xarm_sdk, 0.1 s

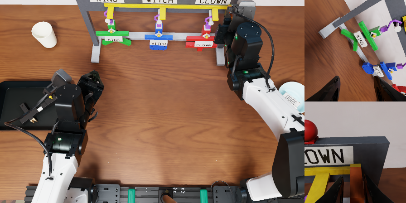R 514 -184 263, 98 -1 -19, -2 -100 -1, 22. L 328 225 205, 90 -7 -44, 34 -52 78, 40. Camera 10 43 892, 34 1 -94, 1 -100 0
right.set_servo_cartesian([513.9, -184.4, 263.4, -175.9, -79.1, -4.9])
right.set_gripper_position(205)
left.set_servo_cartesian([328.4, 224.8, 204.8, 119.3, -26.4, 71.9])
left.set_gripper_position(376)

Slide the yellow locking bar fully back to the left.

right.set_servo_cartesian([515.0, -172.9, 254.7, -175.9, -77.7, -3.9])
right.set_gripper_position(204)
left.set_servo_cartesian([328.3, 224.8, 204.6, 119.4, -26.4, 71.8])
left.set_gripper_position(380)
